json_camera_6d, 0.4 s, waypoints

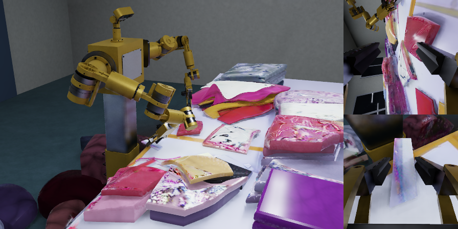R -111 164 2066, -48 48 73, 74 -23 64, 49. L 122 -71 2388, 2 56 -83, -2 83 56, 70. Camera 877, 0 -94 -34
{"right": {"position": [-0.111, 0.164, 2.066], "rotation": [-0.478, -0.845, 0.242, 0.735, -0.234, 0.636], "gripper": 0.049}, "left": {"position": [0.122, -0.071, 2.388], "rotation": [-1.000, -0.003, -0.030, -0.019, 0.828, 0.560], "gripper": 0.070}}

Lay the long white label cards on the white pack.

{"right": {"position": [-0.111, 0.164, 2.065], "rotation": [-0.478, -0.844, 0.242, 0.735, -0.233, 0.636], "gripper": 0.034}, "left": {"position": [0.122, -0.071, 2.388], "rotation": [-1.000, -0.003, -0.030, -0.019, 0.828, 0.560], "gripper": 0.070}}
